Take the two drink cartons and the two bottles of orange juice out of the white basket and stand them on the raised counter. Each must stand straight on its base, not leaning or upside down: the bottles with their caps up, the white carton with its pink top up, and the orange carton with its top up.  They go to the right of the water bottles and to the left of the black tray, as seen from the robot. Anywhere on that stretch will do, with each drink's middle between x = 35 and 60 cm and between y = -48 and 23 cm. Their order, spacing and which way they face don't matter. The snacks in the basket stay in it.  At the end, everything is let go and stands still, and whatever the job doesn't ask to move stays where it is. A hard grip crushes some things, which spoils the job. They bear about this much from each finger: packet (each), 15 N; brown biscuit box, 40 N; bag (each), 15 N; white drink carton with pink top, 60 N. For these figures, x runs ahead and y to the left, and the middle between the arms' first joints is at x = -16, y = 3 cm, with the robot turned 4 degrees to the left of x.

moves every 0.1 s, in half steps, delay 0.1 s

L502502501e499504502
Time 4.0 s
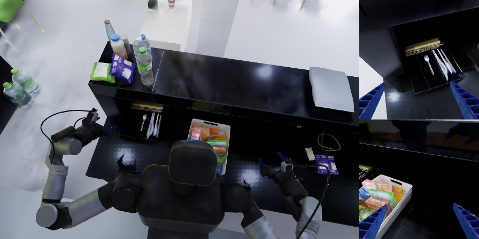C563 R617760336473527593596498528104e601713219 L411761379536556574590500456104e388729264

L505508504501502498500e500512506
L514518509500504494500e500524513
L521528513499504491500e500536519
L530538518499508489500e502548526
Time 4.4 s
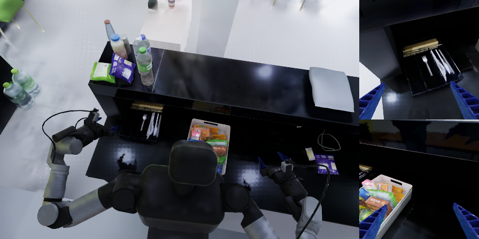C563 R617760336473527593596498528104e601713219 L413763380539555574589498454104e388732265

L545544523500512487500e504556535
L560550528499514485500e506562546
L580550532499518485500e510564556
L600552534498524487500e514564568
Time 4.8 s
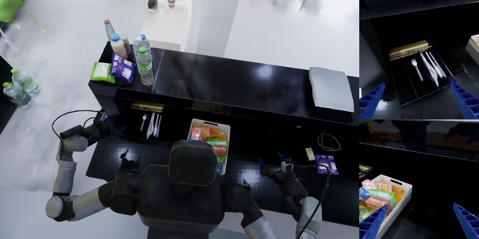C563 R617760336473527593596498528104e601713219 L423773385550552569584490447104e389743273

L620550532497530489500e519562578
L638548529499534489500e525558586
L650542525499538491500e531552594
L659536515499542497500e537542600
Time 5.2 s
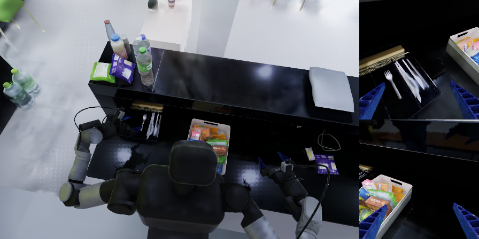C563 R617760336473527593596498528104e601713219 L448783391568548555569483430104e393755289

L663528508502544501500e543532602
L663524495504546506500e545522601
L654522486505546510500e548510599
L641518480506546513500e550500594
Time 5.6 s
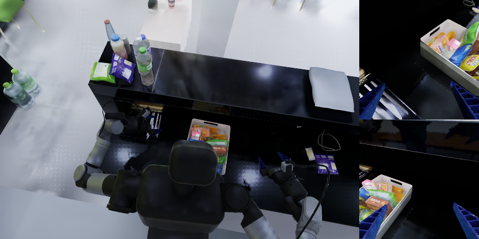C563 R617760336473527593596498528104e601713219 L481789391581550532544485412104e402761309

L624518474508544515500e550492587
L605518473510540516500e547486576
L586518473510534516500e544484565
L569516476508530515500e539482555
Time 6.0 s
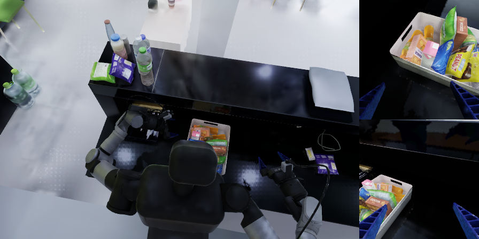C563 R617760336473527593596498528104e601713219 L505793386581557511517494402104e411760326

L550512480508524515500e532482544
L533510488507516511500e524486531
L520506492504510506500e513492517
L507504498e506496508
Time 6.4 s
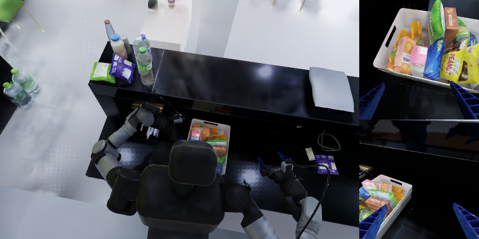C563 R617760336473527593596498528104e601713219 L514796382577564502503499400104e417757334

hold
hold
hold
hold
L510506501500500500460
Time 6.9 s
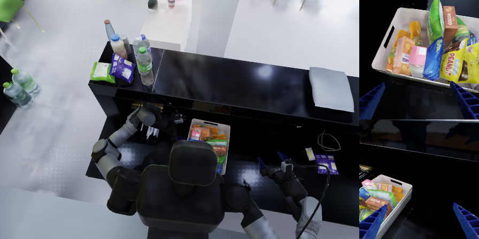C563 R617760336473527593596498528104e601713219 L515796382577564501501500400104e418757335

L519514500500502500460
L534526498500504500470
L542532501500504500489
L547534498
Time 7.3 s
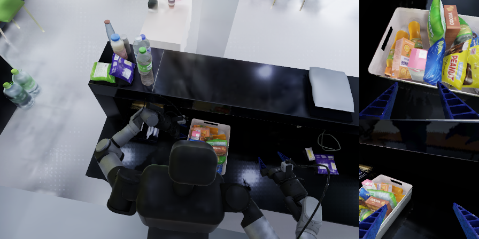C563 R617760336473527593596498528104e601713219 L520800382577564500500500400062e422758336

L544534499500504500500
L542534499
L540532500499502502500
L532528498
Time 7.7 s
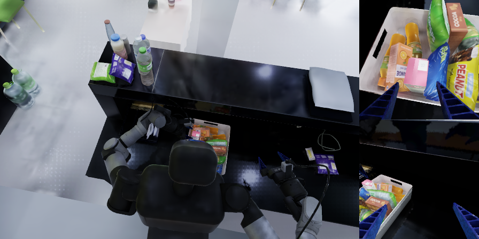C563 R617760336473527593596498528104e601713219 L529806382577564498497500400060e429761338

L528522498
L519518500
L517512499
L508506501500500500463
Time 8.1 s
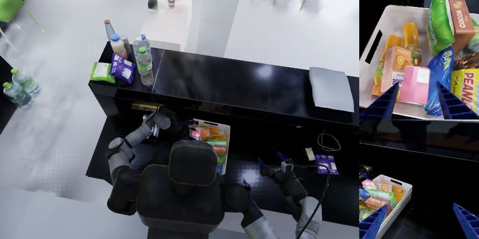C563 R617760336473527593596498528104e601713219 L534811382576565498497500400060e434763338

L502502501501502498463
L499500502500500500476
L499500502498498499488
L500500500500500500488
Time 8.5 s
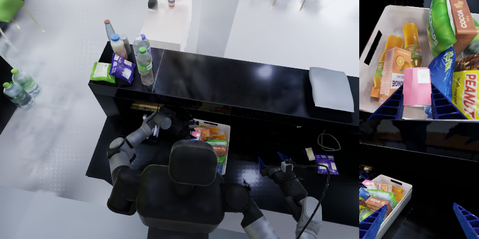C563 R617760336473527593596498528104e601713219 L534811382576564497496500400036e435763338

L500500500500500500488
L500492500
L500482500
L502460501
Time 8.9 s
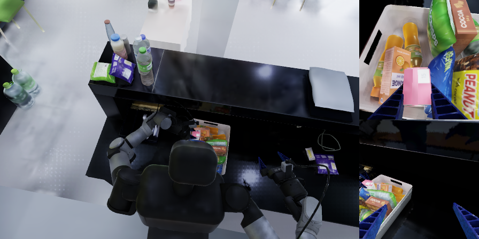C563 R617760336473527593596498528104e601713219 L534811381576565497497500400036e435763339

L503440503
L503420503503494499490
L503410503501486498490
L504402501503484497490
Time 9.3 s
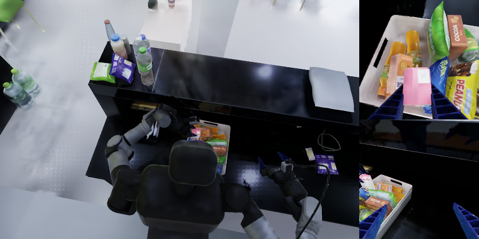C563 R617760336473527593596498528104e601713219 L534799382576565500501499400036e432759341

L504402501503482499490
L503424499503486499490
L504446499505492497490
L500476500
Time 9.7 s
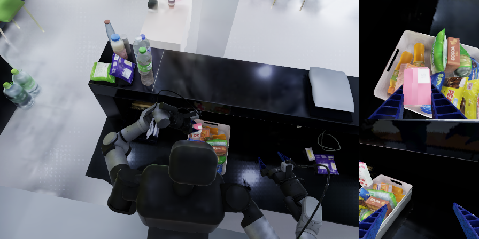C563 R617760336473527593596498528104e601713219 L534784382576565509513499401036e429754343

L502488501
L500496500
L502496501
L502496501
L500496500
L500496500
hold
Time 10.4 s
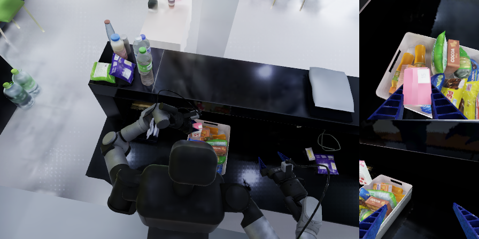C563 R617760336473527593596498528104e601713219 L534782382576564510513500401036e429753343

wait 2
L495484503500496500490
L489470503500492500490
L475440505502482501490
L467418506500476500490
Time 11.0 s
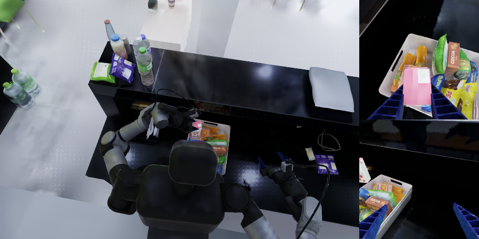C563 R617760336473527593596498528104e601713219 L532777382575564514519499402035e427751344

L462398509503474499490
L460394508504472501490
L460392508504474501490
L464390507504474499490
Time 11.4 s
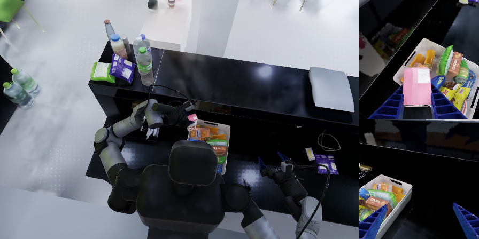C563 R617760336473527593596498528104e601713219 L524758384571565529539499408035e423741346

L465390510504474499490
L468388509504476499490
L468388509502476501490
L467388511502476501490
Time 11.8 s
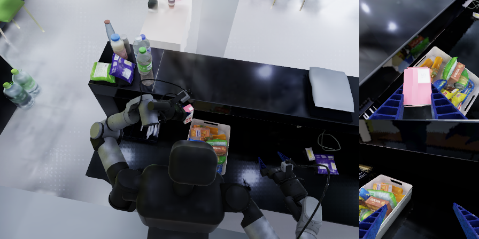C563 R617760336473527593596498528104e601713219 L517736385564564542555500417035e423727349

L471390518503476499490
L474396521503476499490
L485412539500482500490e511416493
L495426555500486500490e515424492
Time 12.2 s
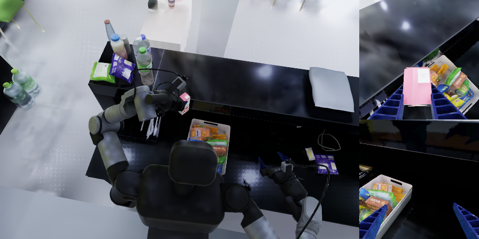C563 R617760336473527593596498528104e601713219 L512712389556564553568500427035e427710350

L500442573500488500490
L509450576500492500490
L511474571
L510490562e523478499
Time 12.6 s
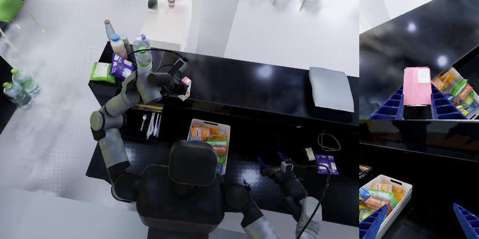C563 R617760336473527593596498528104e601713219 L513703402553563556572501431035e432701350

L506514552e510492501
L502526547
L502536539
L504538535
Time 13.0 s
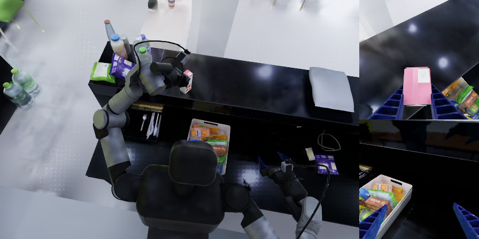C563 R617760336473527593596498528104e601713219 L515705412553563556573500431035e435700351

L500532525
L499528516
L499520508
L499516502
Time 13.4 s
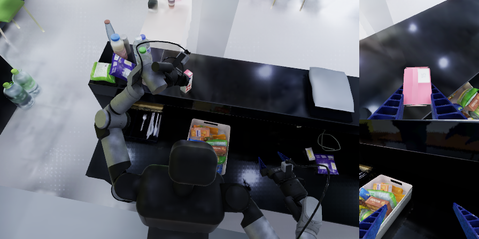C563 R617760336473527593596498528104e601713219 L515710416553563556573500432035e435703352

L500508500499498502526
L499506504499498502526
L499504502499500502518
L497506501
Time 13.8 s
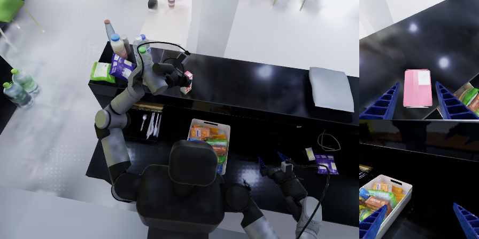C563 R617760336473527593596498528104e601713219 L515711416553563557573500432059e435703352

L497506501
L497506501
L497504501
L493498496
L488490490
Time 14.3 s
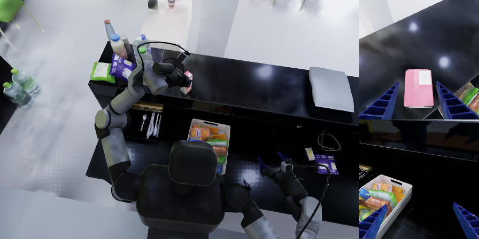C563 R617760336473527593596498528104e601713219 L515711416552564556573500432060e435703352

L478472476
L471458466503500499500
L461448458509500492500
L456448454512500489500
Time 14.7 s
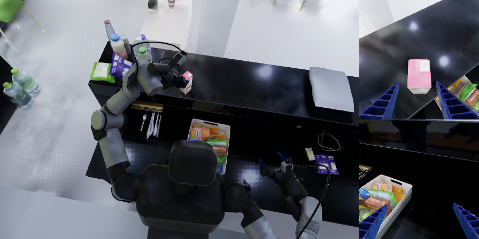C563 R617760336473527593596498528104e601713219 L510706411553563557573500432060e431701350

L452452453518500485500
L452452453521500481500
L461466464517500487500
L476480476511502493500
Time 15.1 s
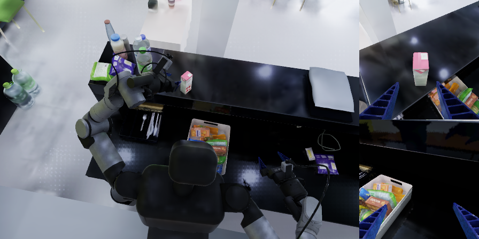C563 R617760336473527593596498528104e601713219 L500696402559550564574500432060e417703344

L490492486
L495496496
hold
hold
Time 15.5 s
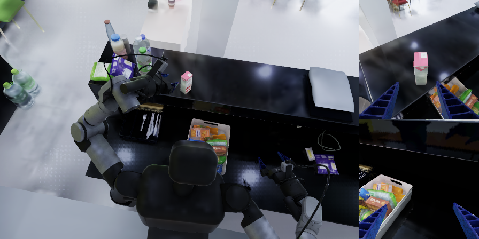C563 R617760336473527593596498528104e601713219 L498694400560547565573501432060e413704342

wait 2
R497500501e500502500
R493504502501498503500e502508501
R486506506502496507500e506518502
R478510510501494509500e509526505
R470514516503494511500e511534506
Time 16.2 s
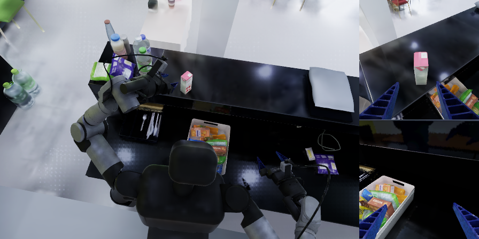C563 R615761337471525592595501530104e601716220 L498694400560547565573501432060e413704342

R460516519503492516500e512542508
R451518522505488518500e515550513
R441518525505484518500e517556518
R435520527504482520500e520560523
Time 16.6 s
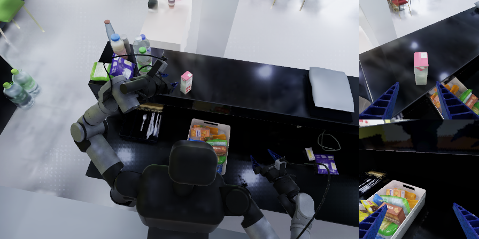C563 R606765341462520590592511537104e604725222 L498694400560547565573501432060e413704342

R424520533503480522500e520564529
R414520533502476521500e520568536
R403516534502472521500e521570545
R395514534502470521500e521570553
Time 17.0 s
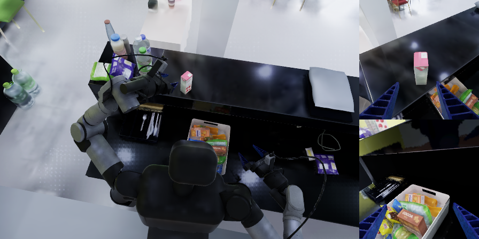C563 R590769347446511583583523551104e608738229 L498694400560547565573501432060e413704342

R385512530500466519500e520570561
R378510526499462516500e519568571
R373506522498460514500e517564579
R369506515497458510500e514558586
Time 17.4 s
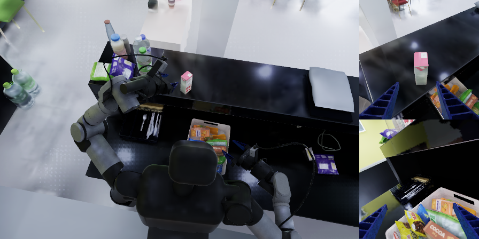C563 R566772353426504567564534569104e612751242 L498694400560547565573501432060e413704342

R365504507496456505500e512552594
R367506497496454501500e509546602
R369508490497452497500e506536607
R378514482497452491500e504528613
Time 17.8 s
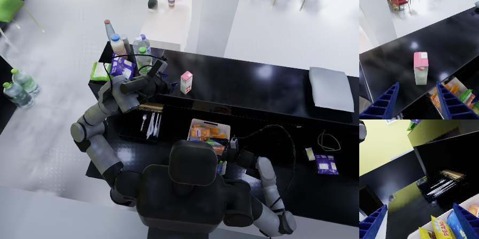C563 R539774353409504540539538584104e614761261 L498694400560547565573501432060e413704342

R386520474495452484500e499516615
R398526470497454478500e497506615
R411532469501458471500e493496613
R428540471501460465500e489486612
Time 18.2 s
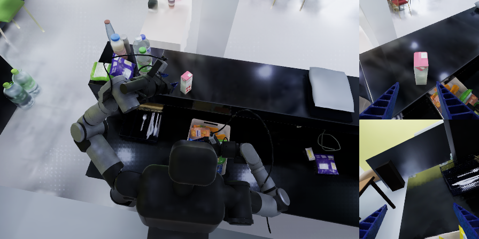C563 R517779348402518509515537592104e614764284 L498694400560547565573501432060e413704342

R443544473502462461500e486476611
R460548481505468458500e483466606
R476552488510472457500e482458597
R494554500513476454500e479450592
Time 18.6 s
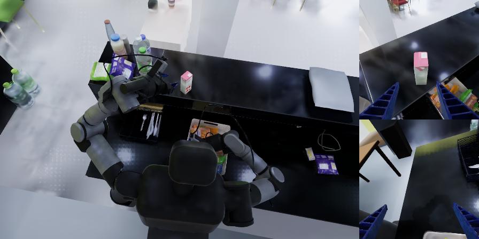C563 R507789343412545486502533594104e611759306 L498694400560547565573501432060e413704342

R510554514514482450500e475444584
R522548528518486451500e473440577
R531540539520490452500e474436569
R541532549522494452500e472432560
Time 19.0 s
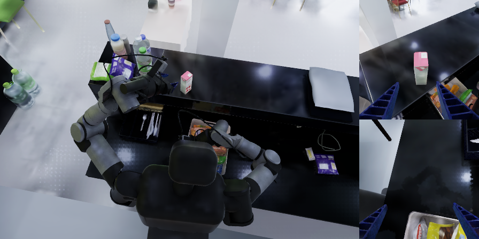C563 R509799347435574483501522597104e606747322 L498694400560547565573501432060e413704342

R546522559525498454500e473432552
R551512565526500458500e473434544
R551500569527502460500e474436536
R552492573529504463500e476438530
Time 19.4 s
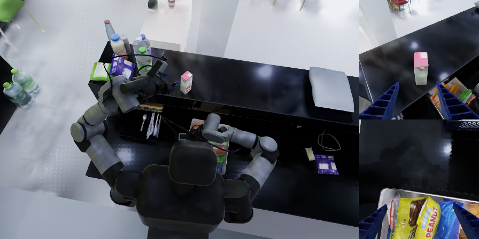C563 R519803359462593498505504600104e601734332 L498694400560547565573501432060e413704342

R549484570527504469500e478440524
R546480567526506472500e479446519
R545474563525508474500e481450515
R539472556521506480500e484456512
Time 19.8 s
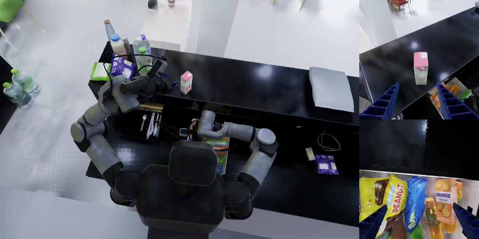C563 R529800373484597517508484598104e596723337 L498694400560547565573501432060e413704342

R531474548518504483500e485464508
R526478538515504486500e488472505
R517482526511504491500e492480504
R512488516506502496500e496488501
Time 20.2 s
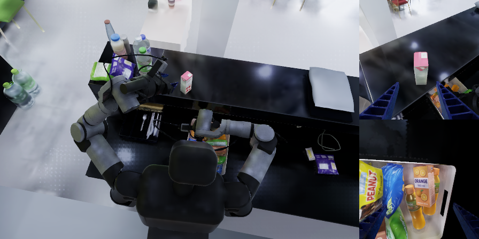C563 R534795382495595529508471595104e594716339 L498694400560547565573501432060e413704342

R506496508e498496499
R503500503
hold
hold
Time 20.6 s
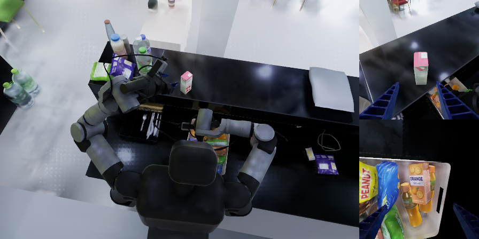C563 R535794383496595531508470595104e593715339 L498694400560547565573501432060e413704342

hold
R499510504501500498467
R498518506501500496467
R498526506499500496479e479488508
R499528508499500496495e476482509
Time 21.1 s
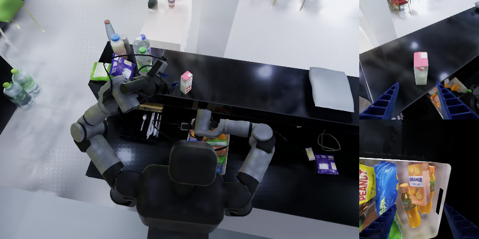C563 R535797384498595531507469595074e591716340 L498694400560547565573501432060e413704342

R500526513500500494500
R499524510
R499524510499500496500
R499528508e476494509
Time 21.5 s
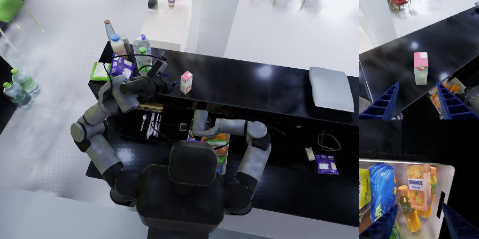C563 R535802386501595531506469595071e587714341 L498694400560547565573501432060e413704342

R498530508499500496500e474492509
R501522511
R499522510499500496500
R499526510
